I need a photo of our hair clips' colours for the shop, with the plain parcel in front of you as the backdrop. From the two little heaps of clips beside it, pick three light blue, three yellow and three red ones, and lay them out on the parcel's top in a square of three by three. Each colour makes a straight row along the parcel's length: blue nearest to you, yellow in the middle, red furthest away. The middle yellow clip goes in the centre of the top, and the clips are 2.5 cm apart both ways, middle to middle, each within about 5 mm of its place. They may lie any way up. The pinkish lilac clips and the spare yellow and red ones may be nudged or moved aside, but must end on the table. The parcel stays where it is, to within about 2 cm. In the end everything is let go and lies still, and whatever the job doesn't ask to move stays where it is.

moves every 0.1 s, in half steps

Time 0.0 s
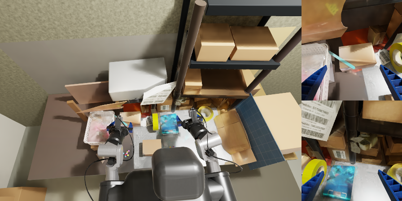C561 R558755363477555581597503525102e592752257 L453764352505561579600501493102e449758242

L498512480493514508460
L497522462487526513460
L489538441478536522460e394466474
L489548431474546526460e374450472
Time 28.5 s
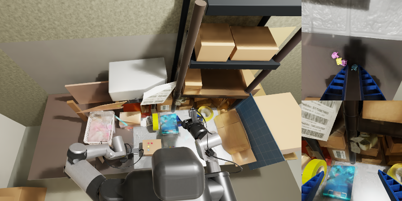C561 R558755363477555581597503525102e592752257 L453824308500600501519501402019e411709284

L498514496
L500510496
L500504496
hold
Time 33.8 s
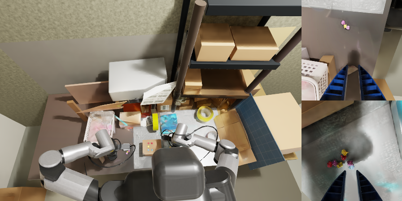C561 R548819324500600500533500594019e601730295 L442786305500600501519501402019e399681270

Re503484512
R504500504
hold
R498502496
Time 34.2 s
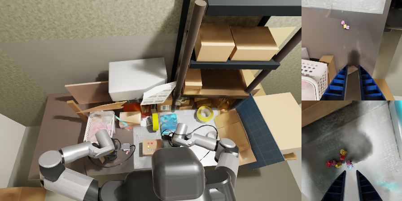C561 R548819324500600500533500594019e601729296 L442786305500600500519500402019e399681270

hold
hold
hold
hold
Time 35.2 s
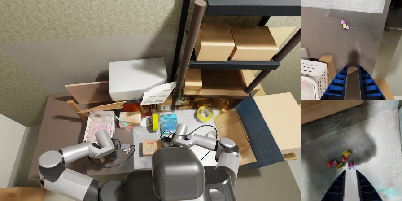C561 R547820324499600500522501597019e601728297 L441786305500600500519500402019e399681270

R500508500e496474526
R506510506
R504510502
R500510500
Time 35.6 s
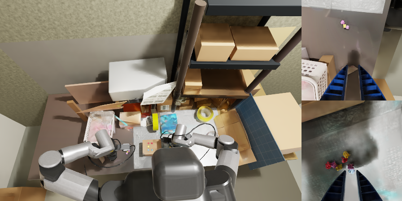C561 R548822324500600500521500598019e601725300 L441786305500600500519500402019e399681270

R500510500e495490510
R500510498e495488512
R504508502
R502508500
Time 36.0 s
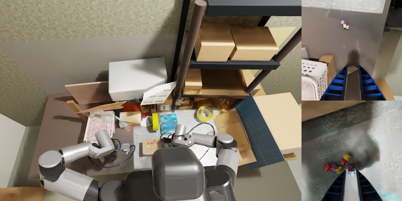C561 R548824324500600500521500598019e600724301 L441786305500600500519500402019e399681270

R500508500
R500508500
R500508498e495492508
R500508498e495490510
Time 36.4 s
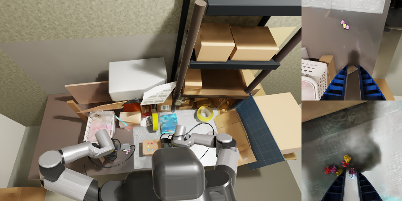C561 R547825324499600500521500598019e599724302 L441786305500600500519500402019e399681270

R504506502
R504506502
R502506500
R500500500
hold
R500498500
hold
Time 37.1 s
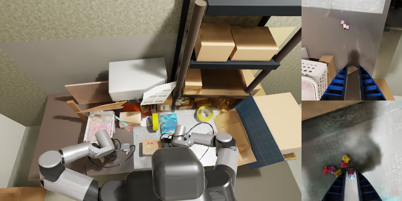C561 R548826324500600500521500598018e599723302 L441786305500600500519500402019e399681270

R500500500500500500488
R500500498500500500488
R500500498500500500494
R502500500500500500495
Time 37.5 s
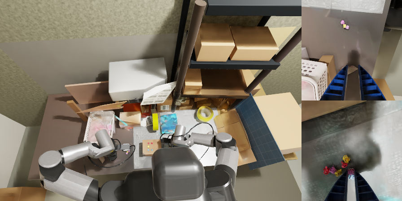C561 R548825324500600500521500598011e599723302 L441786305500600500519500402019e399681270

R502500500500500500495
hold
R496478498
R494456498
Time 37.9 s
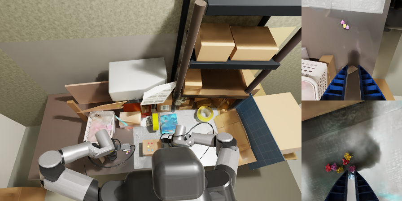C561 R548823323500600500521500598011e599722303 L441786305500600500519500402019e399681270

R456428495
R423410488
R387416483e428468549
R379432480e408468549
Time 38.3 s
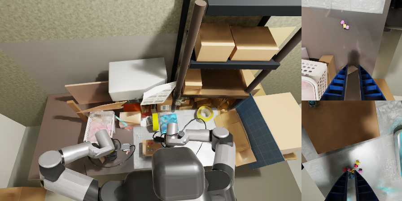C561 R532807320500600499523501597011e591718309 L441786305500600500519500402019e399681270

R375456478
R371476476
R411506481
R451528490e443492506
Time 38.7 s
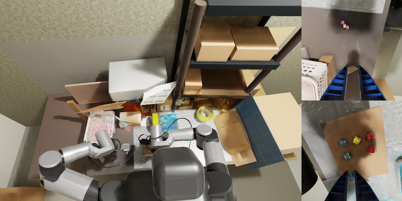C561 R511805315499600500521500598011e572717313 L441786305500600500519500402019e399681270

R484530499e469480510
R498518506
R502508504
hold
